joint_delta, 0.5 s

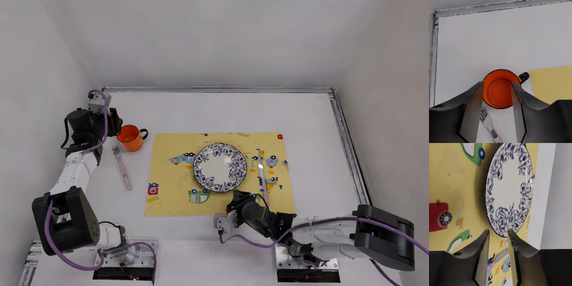R joints 70 67 12 23 21 -58, 182 -67 84, 60 62 -50, 57 10 82, 23. L joints 16 81 51 7 21 10, 422 369 208, 92 -11 -37, -12 -99 -2, 34. Camera -136 -9 965, 52 2 -85, 1 -100 -1

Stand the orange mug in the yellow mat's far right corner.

R464363550291478523499 L531647518603537554499
